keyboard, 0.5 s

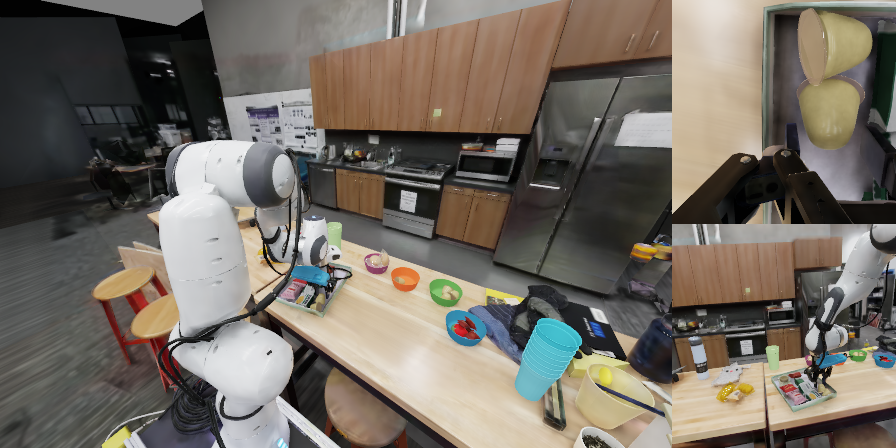R -89 662 709, 0 100 0, -91 0 42, 46. Camera 701, -2 44 90, 100 5 0

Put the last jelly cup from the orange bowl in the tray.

> d53 r56 w13 e9 x1
